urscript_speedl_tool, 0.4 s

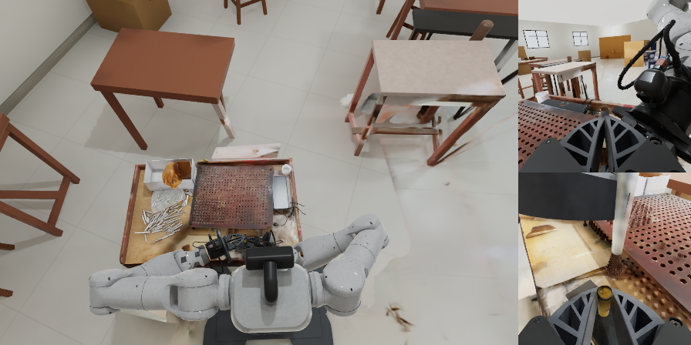R -88 1320 337, -78 46 43, 49 0 87, 11. L -94 1229 338, 89 11 43, 43 6 -90, 6. Camera 1379, -2 89 46, 100 2 0

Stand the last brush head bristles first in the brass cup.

speedl(in_tool([0.000, 0.000, 0.000, 0.00, 0.00, 0.00]), a=5) # right
rq_move(255) # right
speedl(in_tool([-0.016, 0.002, -0.001, 0.01, 0.06, -0.07]), a=5) # left
rq_move(255) # left
